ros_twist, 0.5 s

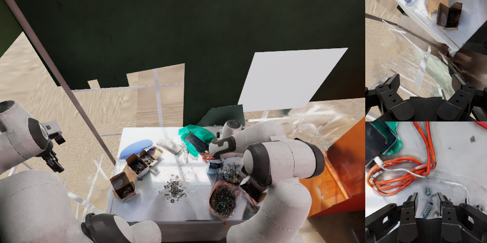R 494 -223 53, 0 0 -100, 1 -100 0, 31. L 300 549 388, 0 0 -100, -77 -64 0, 85. Camera -90 60 1120, 63 -3 -77, -3 -100 2

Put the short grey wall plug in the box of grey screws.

right_twist: {linear: {x: 0.003, y: -0.003, z: -0.030}, angular: {x: 0.02, y: -0.01, z: 0.03}}
right_gripper: {position: 0.031}
left_twist: {linear: {x: 0.000, y: 0.000, z: 0.000}, angular: {x: 0.00, y: 0.00, z: 0.00}}
left_gripper: {position: 0.085}
